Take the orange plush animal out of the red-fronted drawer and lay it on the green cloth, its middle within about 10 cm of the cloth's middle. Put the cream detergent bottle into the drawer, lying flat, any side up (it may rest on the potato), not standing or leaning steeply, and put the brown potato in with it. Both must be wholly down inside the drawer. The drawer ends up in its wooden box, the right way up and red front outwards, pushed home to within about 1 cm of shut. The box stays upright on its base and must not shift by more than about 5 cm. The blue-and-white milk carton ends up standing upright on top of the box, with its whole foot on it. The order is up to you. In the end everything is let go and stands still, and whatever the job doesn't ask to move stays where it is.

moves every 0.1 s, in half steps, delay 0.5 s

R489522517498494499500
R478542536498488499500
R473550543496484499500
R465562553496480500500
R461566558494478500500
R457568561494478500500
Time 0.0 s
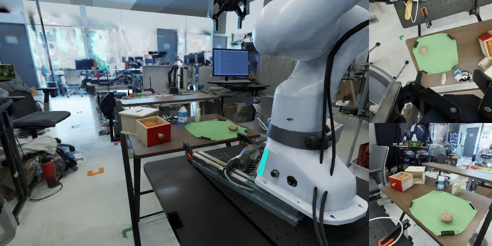C517 R539471452506598518402509484089e572407327

R465554551496482500500
R464552555496480500495
R463550558495478502495
R460552566495476502495
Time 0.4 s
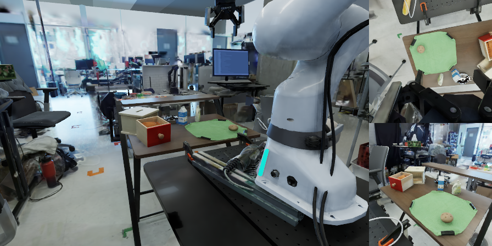C517 R536478458506598517403510478089e571405333

R465542557495482502500
R462546560495482502500
R459550563495480502500
R454556570493478502500
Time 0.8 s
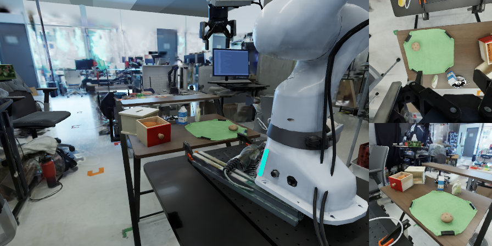C517 R531488464505599515405510469087e568402343

R460546560495482502500
R459550563495480502500
R458552565495480502500
R456556571495478502500
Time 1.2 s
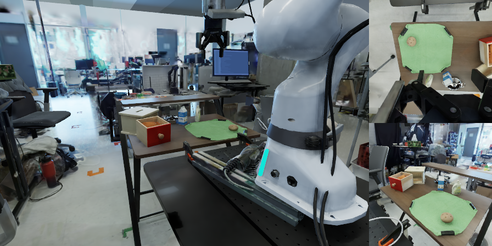C517 R527496471504599514408509461084e565401353

R461546562495482502500
R460550564495482502495
R457554567495480502495
R453558572495478502500
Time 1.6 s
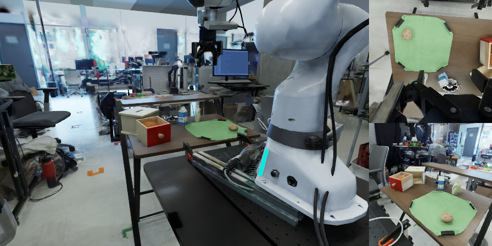C517 R523505478503599512412508453084e561401365

R461548562496482500500
R460552566496482500500
R456554569496480500500
R452560574495478502500
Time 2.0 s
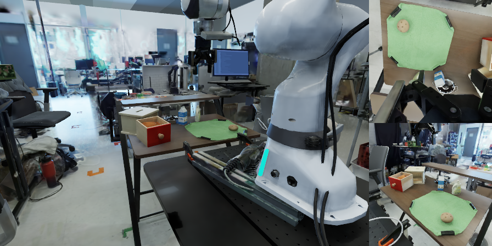C517 R518513485502600510417507445081e557403376

R457548563497482503500
R455552566497482503500
R453556568497480503500
R449560572495478502500
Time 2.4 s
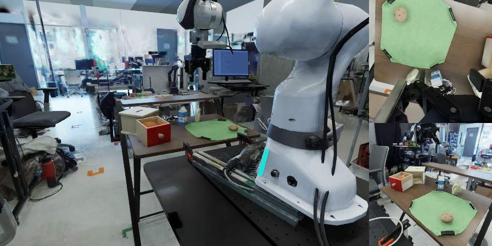C517 R514521492502600507422506438079e553407387

R454550564497482503500
R453554566497482503495
R455556568495480502495
R451558571495478502500
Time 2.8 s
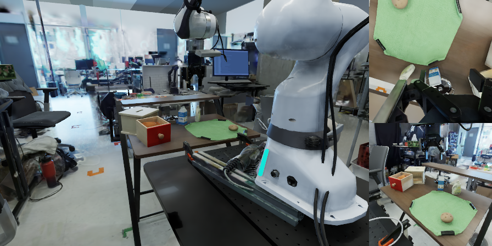C517 R510530499502600505428505431079e549412397

R459550563495482502500
R463546557495484502500
R468538550493486502500
R472530545493486502500
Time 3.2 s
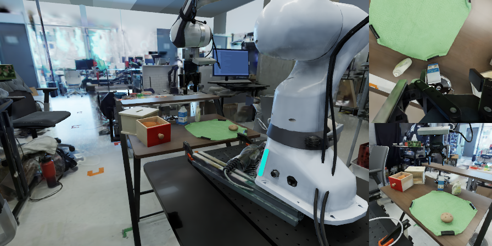C517 R505539507501600504434504425076e545419406

R475524542496488500500
R478520536496490500500
R482516531496490500500
R484512526496492500500
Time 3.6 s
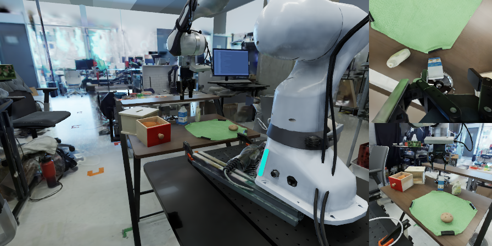C517 R500547514501600503441503420074e542427414

R484508524496492500500
R487508523497492501500
R487508523497492501500
R488506519497494501500
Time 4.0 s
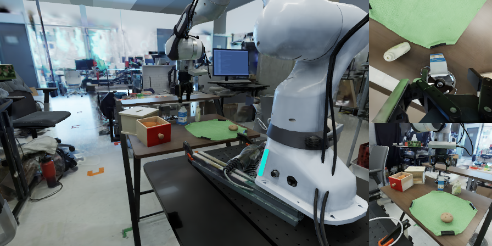C517 R497552518501600502444502417074e540433419

R492502516
R493498512
R495494509
R495494507
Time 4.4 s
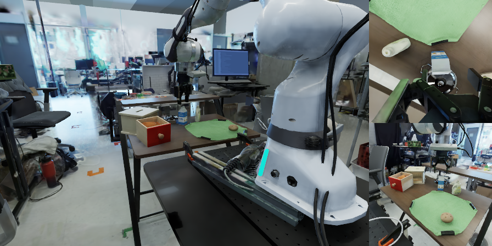C517 R496554521500600501447501415074e539437421

R495494507
R497494507
R498498506
hold
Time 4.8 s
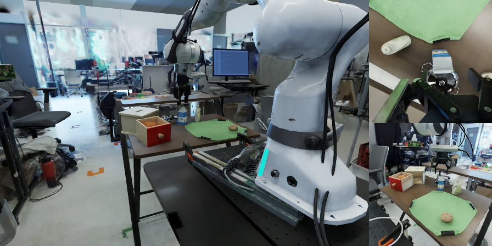C517 R495555522500600501447501415074e539439423

hold
hold
hold
hold
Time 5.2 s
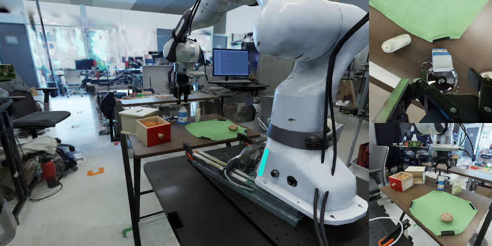C517 R495554522500600500448500414074e539439423

hold
hold
hold
hold
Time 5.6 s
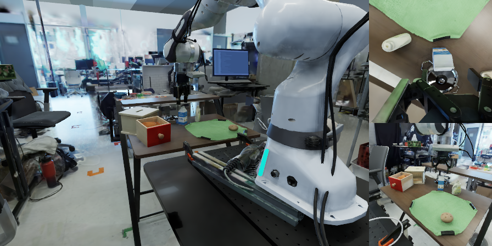C517 R494555523500600500448499414074e539440424

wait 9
R501526509503504499500
R500552517503508499500
R501574520504508500500
R500588522504506500500
R500580522504504500500
R500564522505504498500
R500544522505504498500
R500530522505504498500
R500518517
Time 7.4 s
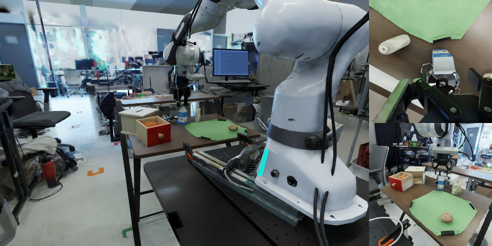C517 R495559523500600499447500415074e539442425

R500510511502502501500
R500508511502502501460
R500508511502502501460
R500508511502502501460
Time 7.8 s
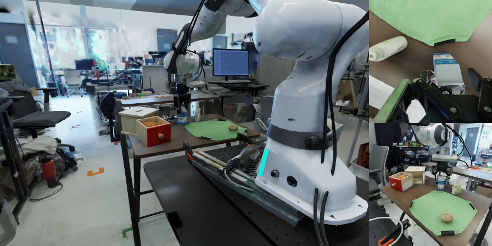C517 R495568523501600499447500415074e538447427

R500508511502502501460
R501508509502502501460
R501508509502502501460
R501510509502502501462
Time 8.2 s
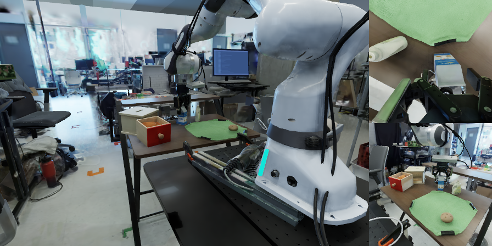C517 R495569523501600499447500415066e538448427

R500510506502502501463
R499510504502502501463
R499510504
R499510502
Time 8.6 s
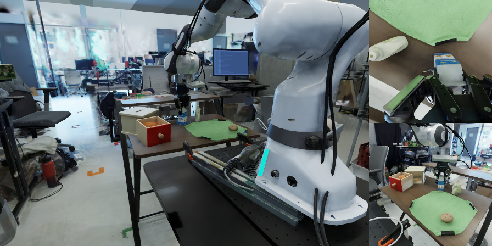C517 R495568523501600500447500415038e538448427

R499510502
R497510501
R508474479498502499490
R518440458497502497490
R519408451
R518378447496500499490
R507360443
R499354440494500500490
R470380444494496500490
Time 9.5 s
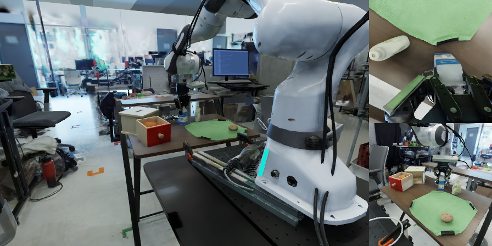C517 R495568524501600500446501416038e538447427

R444408451496494500490
R422434457496492500490
R437458463496494500490
R433466462494496500490
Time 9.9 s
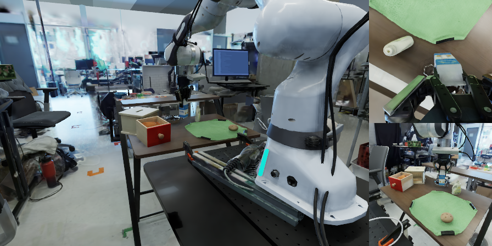C517 R496555523501600502446502416038e539440423

R430470458494496498490
R421470455494496498490
R436476460
R433480462
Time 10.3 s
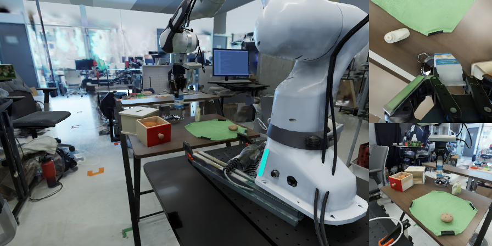C517 R488543520500600502449502414038e538434419

R431482461496496499490
R421482459497496497490
R438484466497496497490
R434482466497496497490
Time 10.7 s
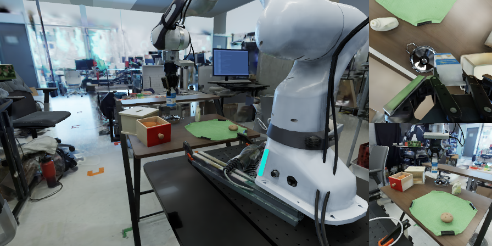C517 R478540516499600501450501413038e535434417

R432482465497494497490
R424482462498494495490
R441484469498496495490
R435484469498496495490
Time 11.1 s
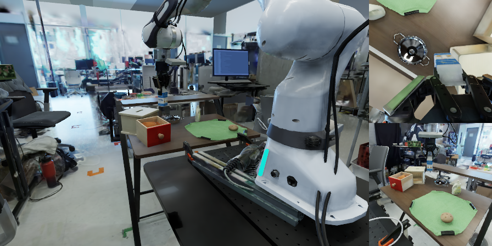C517 R467538511499600501451500413038e531435416

R431482467498496495490
R427480468498496495490
R438482472
R445482475
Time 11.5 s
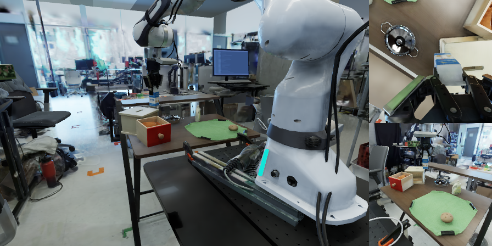C517 R456537507498600501453500412038e527437415

R454484480499496497490
R460482482
R466482483
R472482483
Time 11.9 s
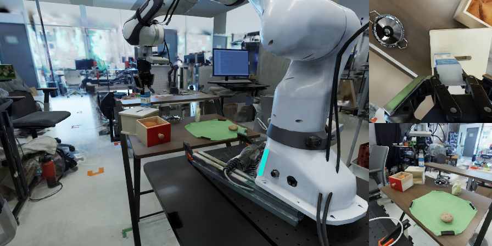C517 R445536503499600500455500411037e523440415

R478484485
R482484487
R483484487
R483484487
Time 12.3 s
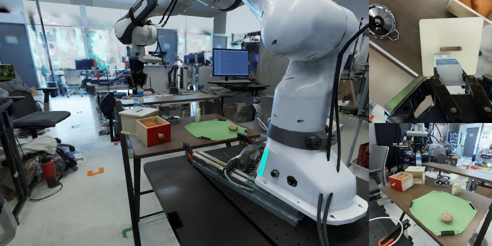C517 R437536500498600501456500410037e519443414

R484484485498498495490
R490484488
R495486492
R498486493
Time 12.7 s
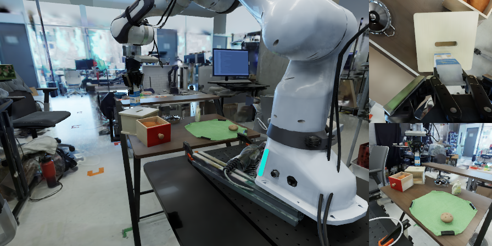C517 R433535499498600501456500410037e517445414

R502486494
R503486493
R503486493
R503488493
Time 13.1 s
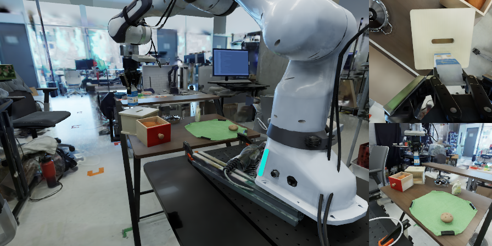C517 R431535498499600500457500410037e516447414

R502492494
R503496497
hold
hold
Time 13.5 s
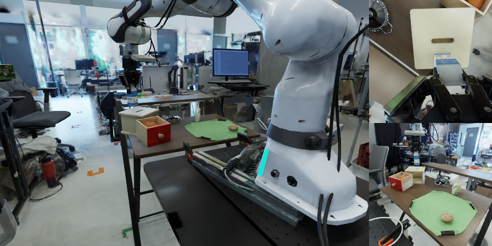C517 R431534498499600500457500410037e515447414

hold
hold
hold
hold
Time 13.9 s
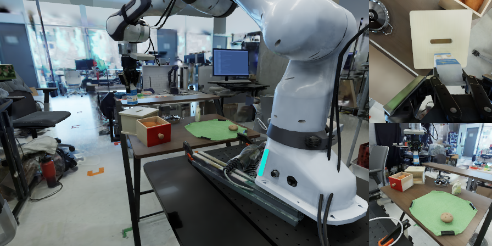C517 R431533497501600500457500410037e515447414

hold
hold
hold
R499518502496498500490
